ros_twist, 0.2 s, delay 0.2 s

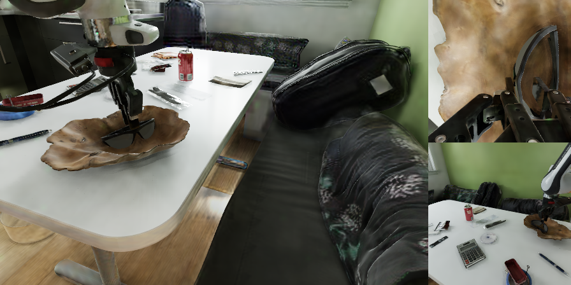R 540 -44 73, 7 -3 -100, 16 99 -1, 29. Camera 274 -522 328, 66 56 -51, 66 -75 4

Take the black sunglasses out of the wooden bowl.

twist: {linear: {x: -0.003, y: -0.001, z: -0.014}, angular: {x: 0.00, y: 0.00, z: 0.00}}
gripper: {position: 0.029}
